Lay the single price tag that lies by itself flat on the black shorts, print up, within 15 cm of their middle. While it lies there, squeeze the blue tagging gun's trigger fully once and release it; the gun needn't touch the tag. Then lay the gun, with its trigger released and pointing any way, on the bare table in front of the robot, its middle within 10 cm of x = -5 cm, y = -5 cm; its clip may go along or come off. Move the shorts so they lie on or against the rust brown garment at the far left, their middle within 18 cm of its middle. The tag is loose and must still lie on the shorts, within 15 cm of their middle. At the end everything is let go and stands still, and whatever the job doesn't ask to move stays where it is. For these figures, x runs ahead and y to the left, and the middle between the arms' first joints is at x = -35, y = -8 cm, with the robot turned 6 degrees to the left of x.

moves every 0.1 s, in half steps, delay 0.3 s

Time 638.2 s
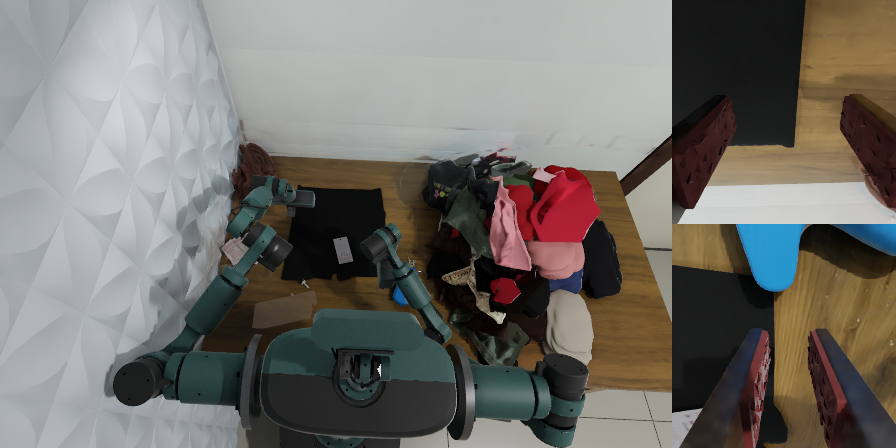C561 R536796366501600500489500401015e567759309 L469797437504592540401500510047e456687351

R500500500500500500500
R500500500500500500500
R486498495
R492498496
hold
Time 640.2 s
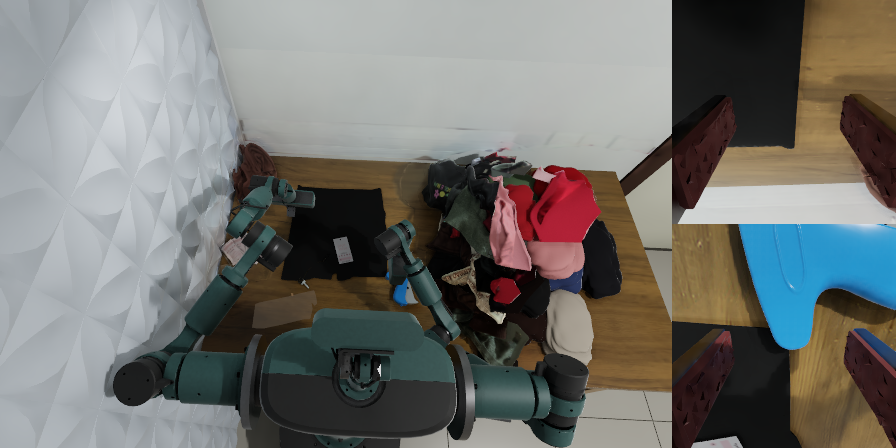C561 R550796371500600499497499400050e575762312 L469797436504592540401500510047e456687351

R506528500500508500500
R506536500500508500500
R504532500
R500524500
R500522500
R502518500
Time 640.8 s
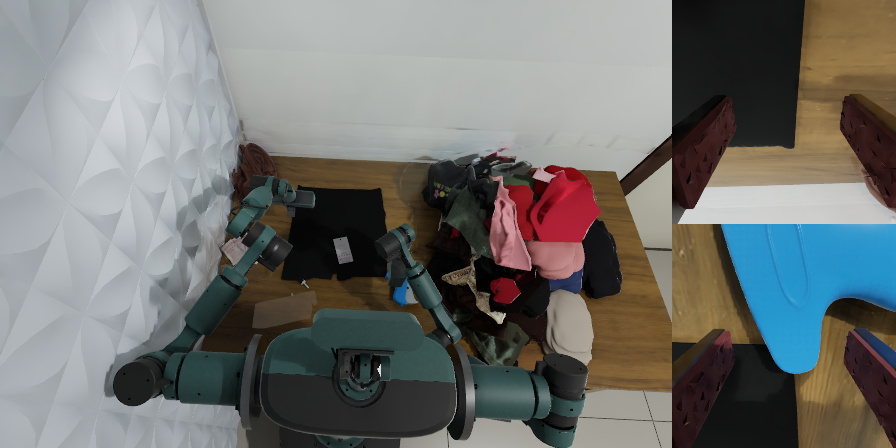C561 R551803371500600500492500400050e576764310 L469797436504592540401500510047e456687351

R502510500500500500462
R500504498500500500462
R500500500500502500477
R500500500500500500481
R500500500500500500481
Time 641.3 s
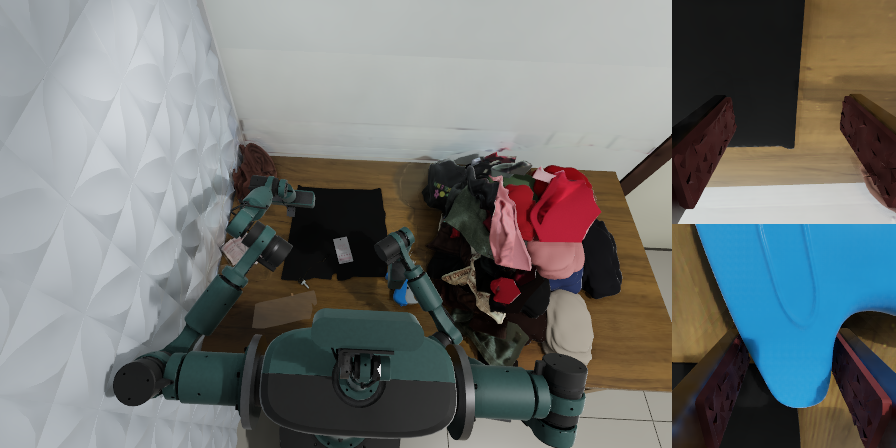C561 R551807371500600500491500400032e576765309 L469797436504592540401500510047e456687351

R500500500500500500481
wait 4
R500494500
R500486500
R491476490500506500490
R485470483500514500490
R462476472500526500490
R442484463500536500490
R428492462500540500490
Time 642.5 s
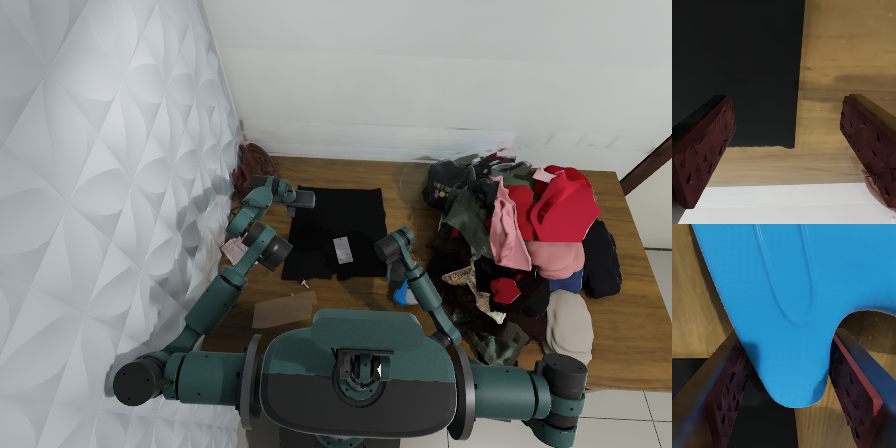C561 R550802369500600500486500401032e573764308 L469797436504592540401500510047e456687351

R424500468500540500490
R455500480500522502490e475490485 Le498500500
R488500495e506502504 Le498500500
Re517504511 Le500500500
R467502488500518498490
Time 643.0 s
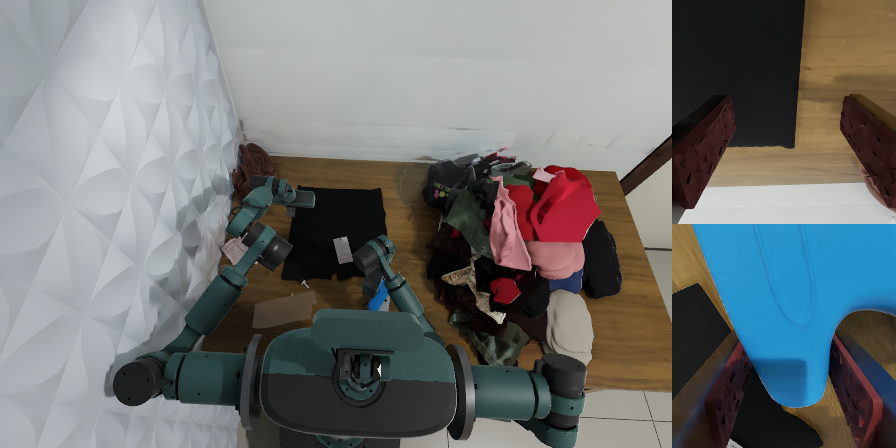C561 R533800361500600500455500410031e563761302 L469797436504592540401500510047e456687351

R467502488500518500490e486492495 Le500500500
R488498497e506500508 Le500500500
Re517504513 Le500500500
R469502488500520498490
R469502488500520498490e486492497 Le500500500
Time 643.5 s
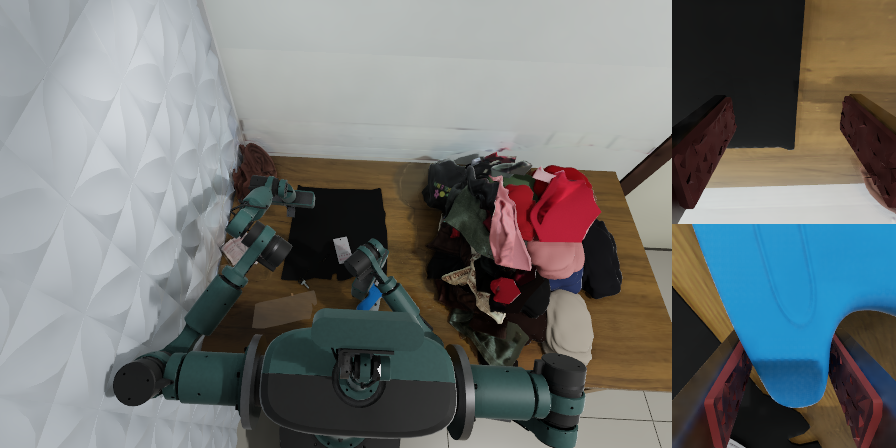C561 R530801360500600500448499415031e562760302 L469797436504592539401500510047e455687351

R459506484500516502490
R475508491500514500490e494496498 Le500500500
R490502495e506500508 Le500500500
R475506491500514500490
R471518490500514500490
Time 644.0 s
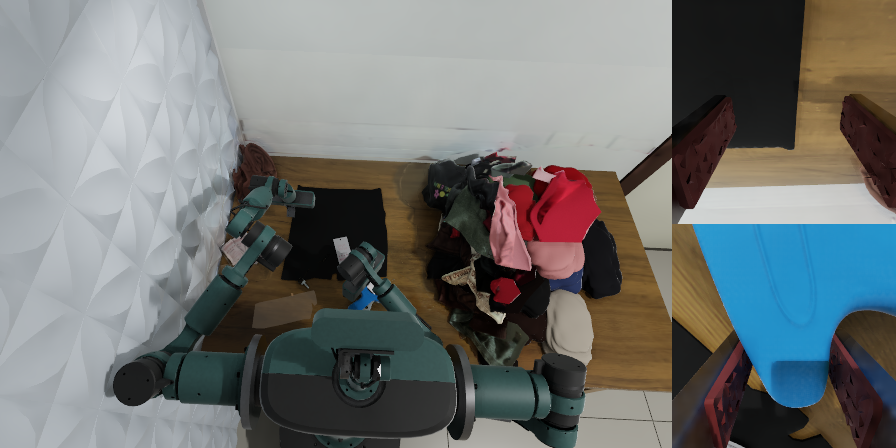C561 R522802357500600500436499423031e561759302 L469797436504592539401500510047e455687351

R482526493
R496522498
R500514498
R502508498
hold
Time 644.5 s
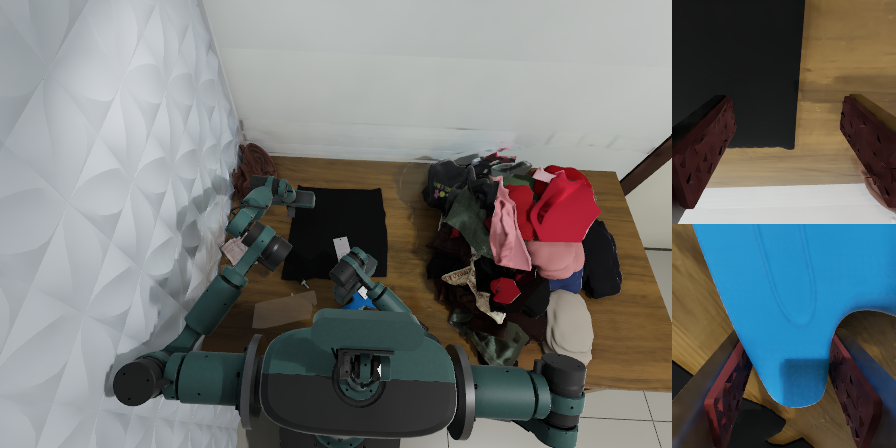C561 R518806356500600500431500427031e560759301 L469797436504592539401500510047e455687351

hold
hold
R500500500500500500515
R500500500500500500515
R500500500500500500508
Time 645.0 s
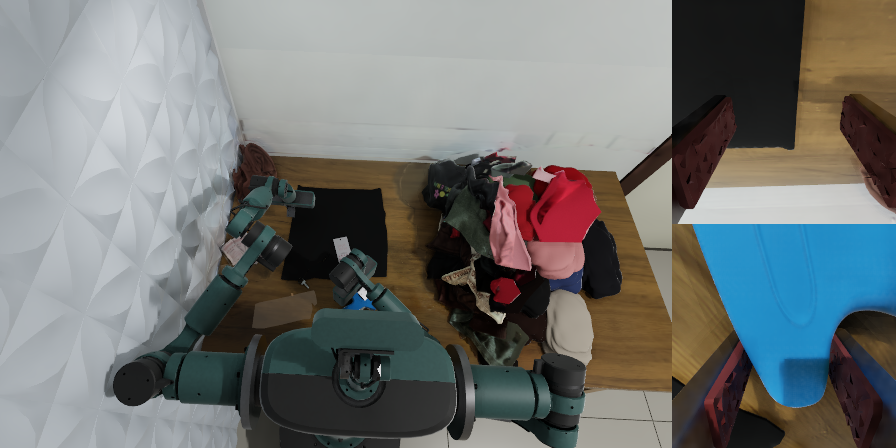C561 R518807356500600500431500427031e561759300 L469797436504592539401500510047e455687351

hold
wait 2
R500488500
R500478500
R500486502e505498512 Le504502498
R502462504 L500510496
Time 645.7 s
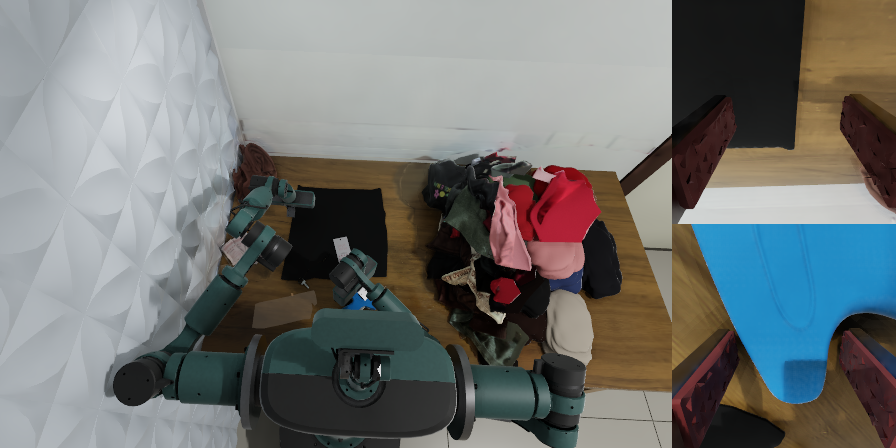C561 R519806355500600500431500427045e561759301 L469797436504592539401500510047e456687351

R504466504e505492520 L500508496e504504498
R504454504 L500512492
R535436520500500500540 L497528488
R562426539500500500540 L497544484
R566440540500500500526 L499536490
